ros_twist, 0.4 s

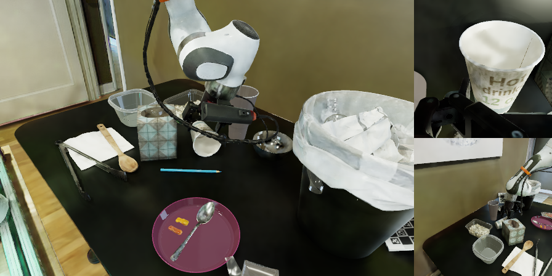R 574 15 67, 0 37 -93, -88 44 18, 88. Camera 119 -501 492, 57 61 -55, 75 -66 4

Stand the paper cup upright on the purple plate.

twist: {linear: {x: 0.000, y: 0.010, z: -0.024}, angular: {x: 0.00, y: 0.00, z: 0.00}}
gripper: {position: 0.088}
